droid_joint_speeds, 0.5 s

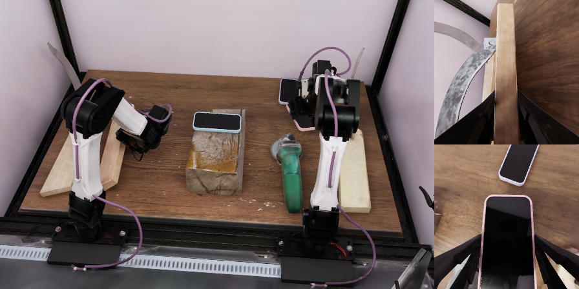R joints -2 113 80 -28 -11 -16, 477 -295 79, 48 16 -86, 28 -96 -2, 75. L joints -25 105 44 -4 -57 3, 359 296 49, 56 67 -49, 4 -61 -79, 25. Camera -668 -92 1045, 71 5 -70, 8 -100 0

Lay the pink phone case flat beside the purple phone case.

[-0.05, 0.42, 0.50, -0.05, 0.16, 0.24, 0.62, 0.01, 0.02, -0.03, 0.03, 0.09, 0.00, 1.00]
